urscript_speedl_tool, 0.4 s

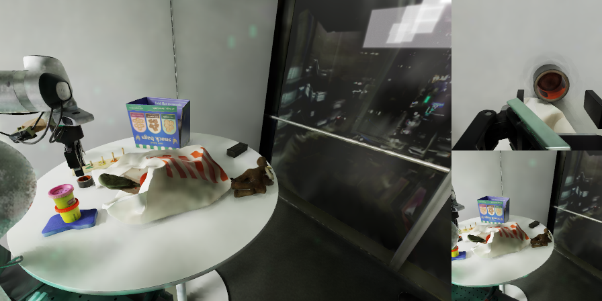R -489 360 558, 0 100 1, -51 -1 86, 66. Camera 426, 2 43 90, 100 -4 0

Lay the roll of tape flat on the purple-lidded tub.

speedl(in_tool([0.000, 0.000, 0.000, 0.00, 0.00, 0.00]), a=5)
rq_move(63)
